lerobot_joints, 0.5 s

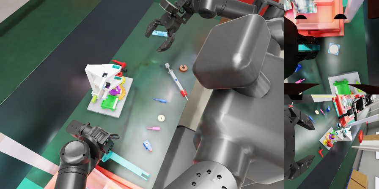R joints 33 -60 -38 -129 -37 45 54, 400 -315 190, 40 58 -71, 83 -56 0, 107. L joints -76 63 -95 -118 151 31 71, 342 191 54, -1 -1 -100, -3 -100 1, 26. Camera 101 321 886, 25 -46 -85, -88 -47 0
{"right_j1.pos": 33.4, "right_j2.pos": -60.1, "right_j3.pos": -38.3, "right_j4.pos": -129.2, "right_j5.pos": -36.9, "right_j6.pos": 45.0, "right_j7.pos": 53.8, "right_grip.pos": 100, "left_j1.pos": -75.8, "left_j2.pos": 63.3, "left_j3.pos": -95.4, "left_j4.pos": -117.7, "left_j5.pos": 150.7, "left_j6.pos": 31.2, "left_j7.pos": 71.1, "left_grip.pos": 24}

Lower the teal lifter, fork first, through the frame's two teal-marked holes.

{"right_j1.pos": 33.4, "right_j2.pos": -60.1, "right_j3.pos": -38.3, "right_j4.pos": -129.2, "right_j5.pos": -36.9, "right_j6.pos": 45.0, "right_j7.pos": 53.8, "right_grip.pos": 100, "left_j1.pos": -81.7, "left_j2.pos": 68.5, "left_j3.pos": -88.3, "left_j4.pos": -124.5, "left_j5.pos": 145.5, "left_j6.pos": 39.1, "left_j7.pos": 60.1, "left_grip.pos": 0}
